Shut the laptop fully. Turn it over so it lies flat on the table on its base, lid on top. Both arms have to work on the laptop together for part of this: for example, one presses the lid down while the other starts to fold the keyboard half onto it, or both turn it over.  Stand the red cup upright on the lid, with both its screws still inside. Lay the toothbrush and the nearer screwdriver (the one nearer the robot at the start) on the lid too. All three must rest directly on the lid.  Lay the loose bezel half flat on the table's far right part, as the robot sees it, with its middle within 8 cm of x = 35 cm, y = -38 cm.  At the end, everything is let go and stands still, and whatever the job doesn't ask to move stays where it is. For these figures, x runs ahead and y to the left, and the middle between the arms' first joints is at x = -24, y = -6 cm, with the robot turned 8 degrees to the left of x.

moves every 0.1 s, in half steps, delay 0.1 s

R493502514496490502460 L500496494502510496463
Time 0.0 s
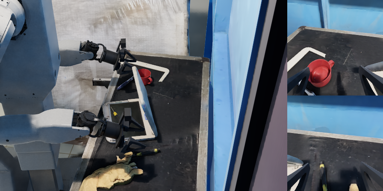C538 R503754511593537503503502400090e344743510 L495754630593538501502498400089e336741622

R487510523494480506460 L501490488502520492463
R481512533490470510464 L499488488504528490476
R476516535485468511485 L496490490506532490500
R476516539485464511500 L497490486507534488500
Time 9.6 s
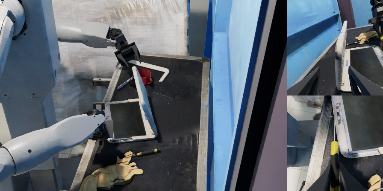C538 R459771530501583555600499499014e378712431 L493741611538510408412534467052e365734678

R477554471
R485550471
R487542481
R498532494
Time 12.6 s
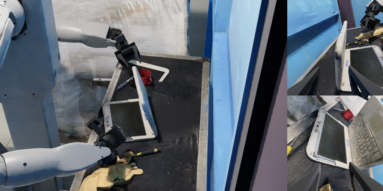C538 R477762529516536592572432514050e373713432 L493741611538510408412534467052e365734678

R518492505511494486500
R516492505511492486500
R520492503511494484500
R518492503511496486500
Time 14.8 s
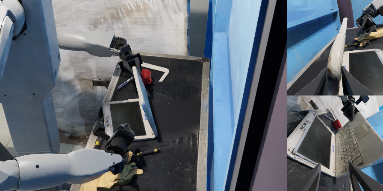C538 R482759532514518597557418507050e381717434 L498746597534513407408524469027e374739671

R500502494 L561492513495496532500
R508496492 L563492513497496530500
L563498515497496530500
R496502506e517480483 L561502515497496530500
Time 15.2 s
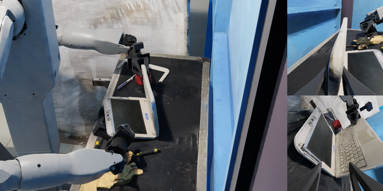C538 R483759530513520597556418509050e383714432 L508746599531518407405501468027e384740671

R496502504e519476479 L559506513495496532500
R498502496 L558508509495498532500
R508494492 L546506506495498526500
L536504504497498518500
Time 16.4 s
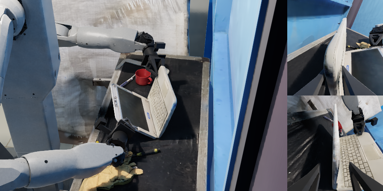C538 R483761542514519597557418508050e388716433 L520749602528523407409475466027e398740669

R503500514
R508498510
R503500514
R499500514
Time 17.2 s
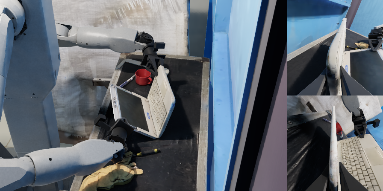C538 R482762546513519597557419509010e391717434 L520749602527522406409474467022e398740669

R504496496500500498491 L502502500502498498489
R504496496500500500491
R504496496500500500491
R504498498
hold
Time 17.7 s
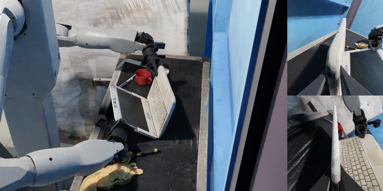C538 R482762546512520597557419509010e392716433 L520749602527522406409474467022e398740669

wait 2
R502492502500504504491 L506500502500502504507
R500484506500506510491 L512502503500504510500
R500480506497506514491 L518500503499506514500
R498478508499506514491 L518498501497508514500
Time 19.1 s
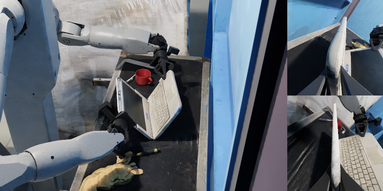C538 R485755548516528595577437505010e395711430 L529754601513527405417451475022e414737667

R503480512503504516491 L516504503495506518500
R503480512503504516491 L516504503497506518500
R505480512503504516491 L516504503497506518500
R505480512503504516491 L516504503495506518500
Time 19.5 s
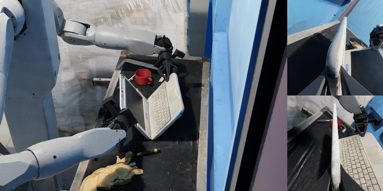C538 R486752549516531594584446503010e397711429 L531757600507527404422441478022e421735665

R511478513503506520491 L522506507495506520523
R515474513505506526491 L528510511497508522523
R519474513505506528491 L541506534497506516515
R520476511505504528491 L552506554498504506500
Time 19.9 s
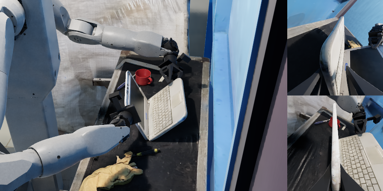C538 R490749549516534593593462498010e400711430 L536761601499527404428433482044e429731664

R516480511503502522491 L544502554e556460512
R522482511505502526491 L538502546500502502460e547462514
R528480509505502532491 L530498539498504500460
R536480510506504536491 L518490535502498494469
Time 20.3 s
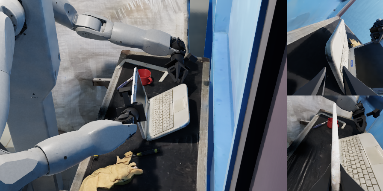C538 R495746550512536593598482494010e404712432 L543763609496527404427433484010e437726665

R538484508506502536491 L501480520506494490490
R540490506506500536491 L476474507511496484500
R542492506506500536491 L463482512517494483500
R542494506506500534491 L459480516519492481500e429506559
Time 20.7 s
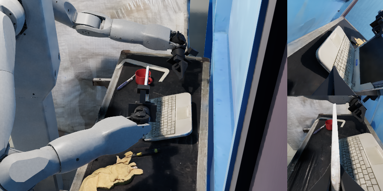C538 R504744549506536593599509490010e412715437 L543758610505536407420446475000e433725670

R542496508506500534491 L459476518521492477500
R542502508506498534491 L459470516521492477500
R540504510507498532491 L459472514521492477500
R542514510504498534491 L457478512521492477500
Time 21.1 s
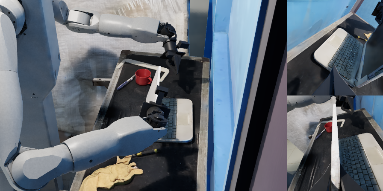C538 R513743548498533594594532491010e421718443 L538751612521548415414468461000e421726679

R540522510504498536491 L457480512521492477500
R542526508506500540491 L458480510521492479500
R540528508506500540491 L460480510519494479500
R538534508506500542491 L466484508515496485500
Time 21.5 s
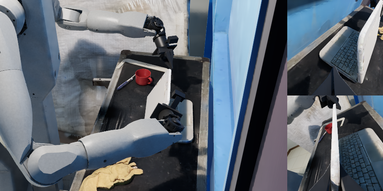C538 R522747547490530595584554492010e430720450 L533746613536555425413491452000e410726685

R538536508506500542491 L472492509512496491500
R528532507504500534491 L482498507508498496500
R520528509505500526491 L486504507
R508516510503498514527 L491508480
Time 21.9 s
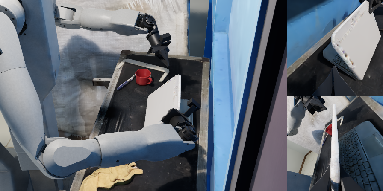C538 R529752547485525596570571493010e437721456 L530744613541557429413501450000e406726686

R498512510502498508527 L494510452
R491508486502498502523 L493510428
R486506459502498502505 L494506414
R486508451 L497500434
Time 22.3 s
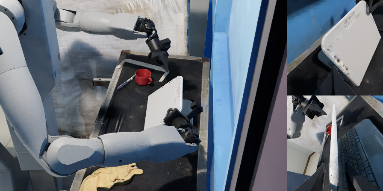C538 R529752546483524596567574494036e438720457 L529746604541558430414500450000e407729683

R485512437 L504504446
R479512433498500498500e480476455 L512512452
R471514427e476474451 L516516451
R478514449 L510510466
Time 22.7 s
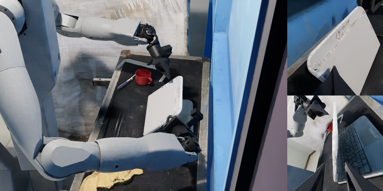C538 R528752532484525596568573493036e435716450 L531748591542557429413501450000e410732676

R457518472492494492500 L515518481
R432522491489488483500 L524528491
R420524492487488485500 L528532495
R419530486485490485500 L526532491
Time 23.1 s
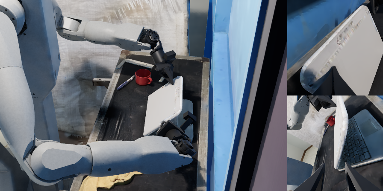C538 R519753528482532593575565492036e429712442 L535751589541557429414500450000e414734672

R416532488483490481500 L526540493
R420526496487490485500 L522544497
R420524498487490485500 L518548499
R418524496483488481500 L518554501
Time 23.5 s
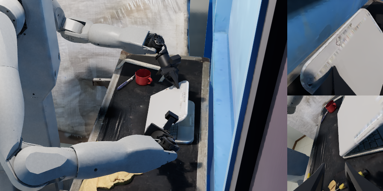C538 R507757526483545588583554488036e421708433 L540756587542556428413501450000e418734668

R422522495485488483500 L516552501
R422522495487490485500 L512554503502500506500
R418526496485490483500 L510558502
R418524498487488485500 L506556502502500506500
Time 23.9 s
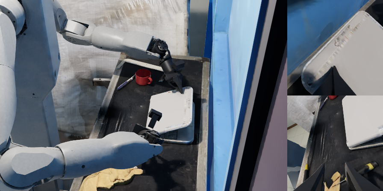C538 R495760525486557581591540488036e413702427 L545763587542555428413502450000e420735665

R418522496487488485500e455474472 L502552504502500508500
R416524498485490483500e453470472 L500550504502500508500
R416526500487490487500 L498546504502500508500
R412524498487488487500 L494542506502500508500
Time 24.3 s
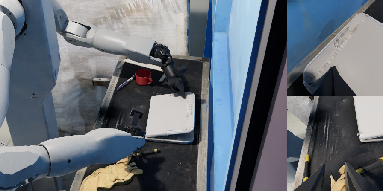C538 R482763524489567573596527490036e406695421 L547768586543555428413502450000e421735663

R416524496483488483500 L492540506502500508500
R420520496485490485500 L492538506502500506500
R418520498488490489500 L492540506502500508500
R428520499488490489500 L490538506502500508500
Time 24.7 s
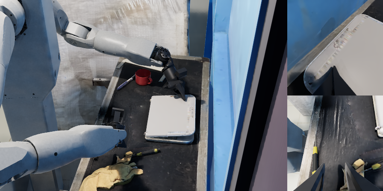C538 R471765523495576565599512493036e401687416 L547771586543555428413502450000e422736662

R434520499490490492500 L490536506502500508500
R444514502492492494500 L490532506502500508500
R458512502496496496500 L488532505502500508500
R460510502496496498500 L488532505502500508500
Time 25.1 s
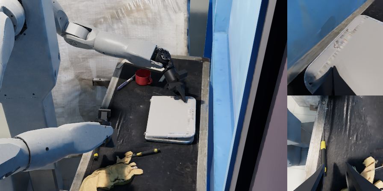C538 R463767522498580560600505497036e398683414 L548773586543555428414502450000e422736661

R464512500496496498500 L488532505502502508500
R466510502 L488532505502500508500
R468510503498496500500 L488532507502500508500
R468510503496496500500 L488532507502500508500
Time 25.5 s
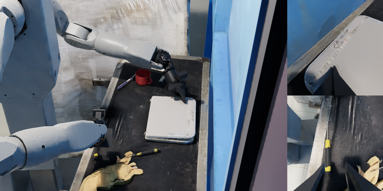C538 R460768522500582558600501498036e397680413 L548774586543555428414502450000e422736661

R466510502496496500500 L488532505502500508500
R470510503498498500500 L486532505502500508500
R476510501 L486530505504500508500
R480508501 L486528505502500508500
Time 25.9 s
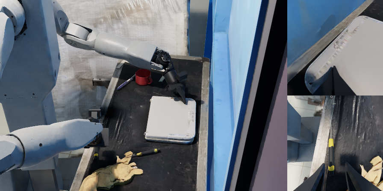C538 R457769522502583556600499499036e396679412 L548775586543555428414502450000e422736661

R484506503 L486526507502500508500
R484506503 L486526505502502508500
R484506505 L486526505502502508500
R484506505 L488522507502500508500
R488506503 L488520503502500506500
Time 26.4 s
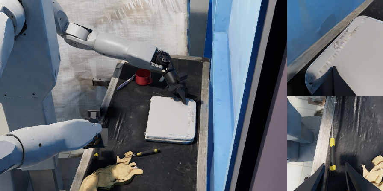C538 R456769522501583556600500499036e396679412 L548775586543555429414502449000e422736661

R492502504 L490518504
L490518502
L490518502
L490518504
L490518504
L490518504
L490518504
L490518504
L490518504
L490518504
L490518504
L490518504
L488518501
L488518501
L490518504
L490516502
L490516502
L490516502
L490516502
L490516502
L490516502
L490516502
L490516502
L484486507
L479454515
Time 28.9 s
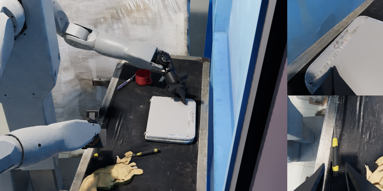C538 R455770522500583556600500499036e396679412 L547775586542556429414501449000e421736662

L464450536502498502540
L470450555500494498540
L465454563500492498540
L459470560502492498540
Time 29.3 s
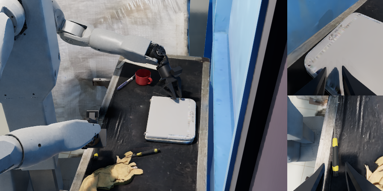C538 R455770522500583556600500499036e396679412 L539771595541560432415498447041e414735669

L455478560502492498540
L455480558500492498534
L472480539500494498518
L474480539500494498507
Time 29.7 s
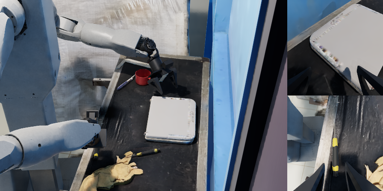C538 R455770522500583556600500499036e396679412 L529771606544563436419498442088e403734677

L470472545500494498500
L460468554500494498500
L472482543
L472484541500494498500
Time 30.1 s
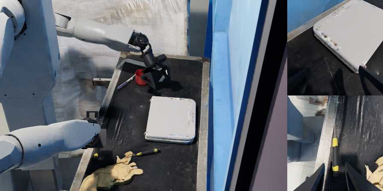C538 R455770522500583556600500499036e396679412 L522770616546565439421498439089e394731683

L468478545500492498500
L458472550500492498500
L470484539
L472482539500496498500
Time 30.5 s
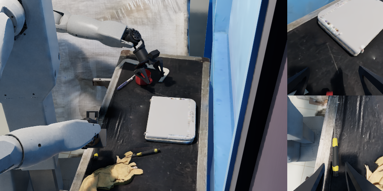C538 R455770522500583556600500499036e396679412 L515769625548567443424498435089e385728688

L468476543500494496500
L460474552500492496500
L470484537
L471486531500496500500
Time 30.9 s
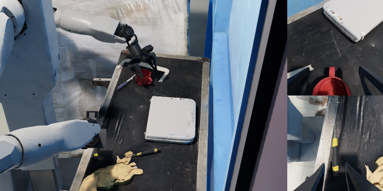C538 R455770522500583556600500499036e396679412 L507769634550569447428498431089e377724693

L474476535500496498500
L472472537500494496500
L475482533e463482512
L483484517498498498500
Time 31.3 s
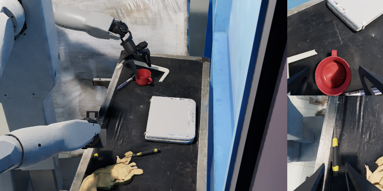C538 R455770522500583556600500499036e396679412 L502768642551570450431499428089e370720696

L490482510
L496478510500498496500
L497476512
L498476508
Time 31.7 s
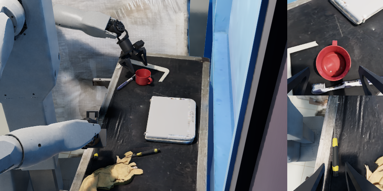C538 R455770522500583556600500499036e396679412 L498768645551571451432499427089e365718697

L500478506
L502478506498498496500
L502476506
L502476502
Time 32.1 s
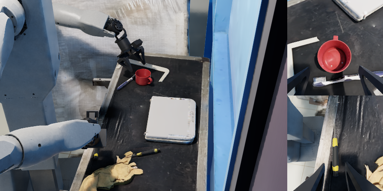C538 R455770522500583556600500499036e396679412 L496768647551571452433499426089e363717698

L506478500498500494500
L508478496498500494500
L512476495498502494500
L512476495496502494500
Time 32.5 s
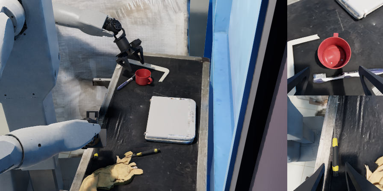C538 R455770522500583556600500499036e396679412 L495768648551572453433499426089e362716698

L514476495496500494500
L514476495498500494500
L510482496
L508488496
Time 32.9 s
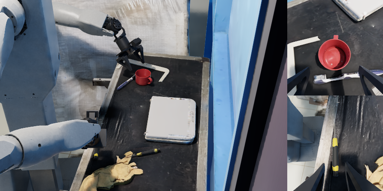C538 R455770522500583556600500499036e396679412 L496767647552571452433499426089e362716698

L506492500
L504496500
hold
hold
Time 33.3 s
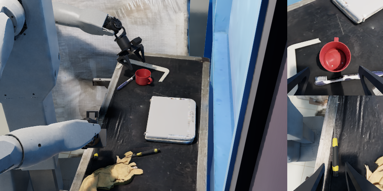C538 R455770522500583556600500499036e395681413 L497766647553570452433500426089e363717698

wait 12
R500526510 L510518490
R497552518 L519538481
R497542520 L517530487
R497530518 L521526489
R504522508 L521530487
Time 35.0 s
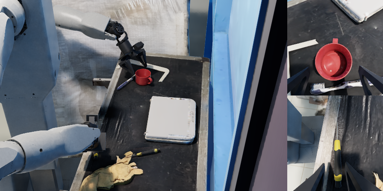C538 R453777525500583556600500500036e395687415 L499771644552570451432499426089e366720696

R504524508 L521532485
R502518508 L515522489
R502512506 L510518492
R504508502 L510518492
